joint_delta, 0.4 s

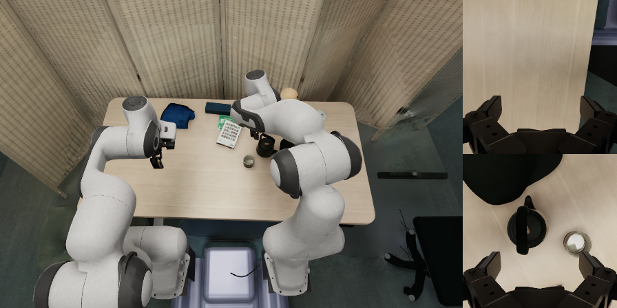R joints 3 7 9 -124 -10 123 95, 514 -170 192, -10 -15 -98, -85 53 1, 85. L joints 0 -40 -1 -153 -1 113 44, 335 241 307, 1 0 -100, -100 0 -1, 85. Camera -174 -26 1245, 48 0 -88, -3 -100 -1

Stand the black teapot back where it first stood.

done
